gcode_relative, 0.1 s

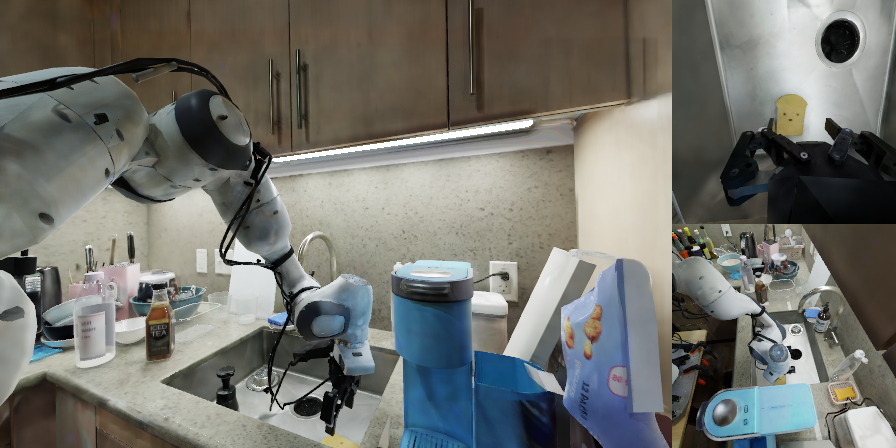R 589 -54 -80, 4 15 -99, 99 -11 2, 88. Camera 7 -300 388, 92 39 -1, 39 -92 -2

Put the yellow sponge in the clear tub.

G91 G1 X0.0 Y-0.5 Z0.1 A0.1 B0.0 C-0.1 S88.2
